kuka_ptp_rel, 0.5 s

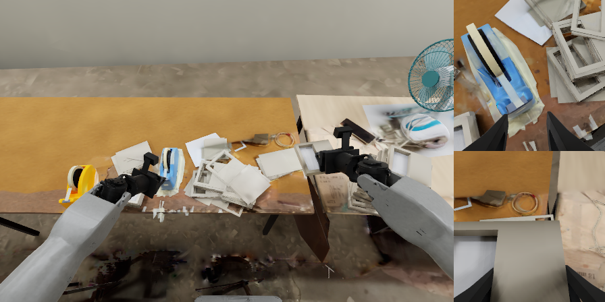R joints -2 -50 26 111 -64 -35 -30, 569 -268 260, 74 11 -66, 15 -99 0, 60. L joints -6 45 -17 -98 31 35 14, 534 312 149, 59 -33 -74, -48 -87 0, 35. Torso joints -37. Base. Head 0 56. Camera 159 61 887, 56 0 -83, 0 -100 0

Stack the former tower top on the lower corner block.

R: PTP_REL {A1 -5.09, A2 3.49, A3 8.04, A4 -3.69, A5 6.58, A6 0.39, A7 5.77}
R: GRIP(19.7)
L: PTP_REL {A1 3.86, A2 -0.78, A3 -4.23, A4 -1.72, A5 -2.07, A6 2.69, A7 1.46}
L: GRIP(35.8)
